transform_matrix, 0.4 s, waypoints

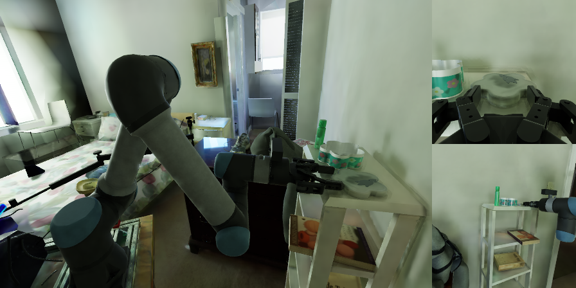R 649 -161 271, 86 -51 -9, -51 -86 0, 64. Camera 272 -501 562, 22 90 -37, 96 -27 -9
matrix: 0.072 -0.508 0.858 0.649 -0.046 -0.861 -0.506 -0.161 0.996 -0.003 -0.085 0.271; gripper: 0.064

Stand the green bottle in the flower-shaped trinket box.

matrix: 0.077 -0.508 0.858 0.632 -0.049 -0.861 -0.505 -0.137 0.996 -0.003 -0.092 0.308
